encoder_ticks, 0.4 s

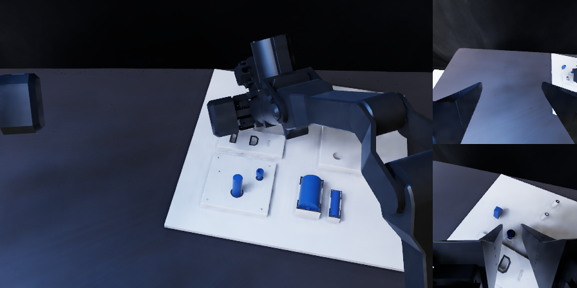R joints 15 123 82 -5 1 1, 539 -114 53, 68 15 -71, 22 -98 0, 25. L joints 0 69 74 -44 -1 0, 350 253 290, 77 1 -63, 1 -100 -1, 86. Camera -103 4 723, 64 -5 -76, -8 -100 0
2214,3443,2987,1988,2064,2064,25,2049,2833,2888,1546,2038,2049,86

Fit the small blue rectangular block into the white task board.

2278,3570,3288,1710,2221,2299,25,2049,2833,2888,1546,2038,2049,86
